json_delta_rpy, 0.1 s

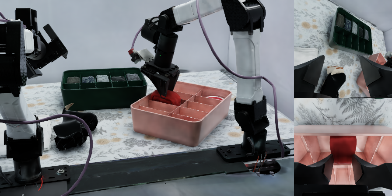R 286 -127 95, 18 16 -97, 72 -69 2, 42. L 324 234 209, 91 -21 -36, 1 -85 53, 89. Camera -862 207 539, 91 -21 -36, -23 -97 0

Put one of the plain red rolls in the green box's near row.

{"right": {"position": {"x": -5.2, "y": -3.6, "z": 17.2}, "rotation": {"roll": 1.4, "pitch": -2.1, "yaw": -0.8}, "grip": 0.44}}
